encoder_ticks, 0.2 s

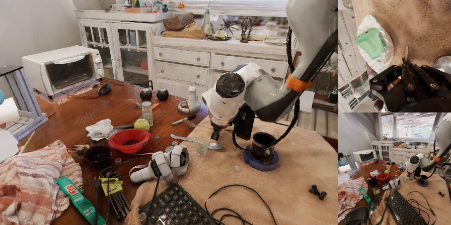R joints 1 31 -9 -123 -74 151 53, 575 -133 29, 20 -54 -82, -9 82 -56, 3. Camera 386 533 512, 45 -73 -51, -86 -52 -1
2063,2404,1947,651,1205,3768,2651,3

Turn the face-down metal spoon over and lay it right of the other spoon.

2070,2428,1937,670,1181,3777,2668,0
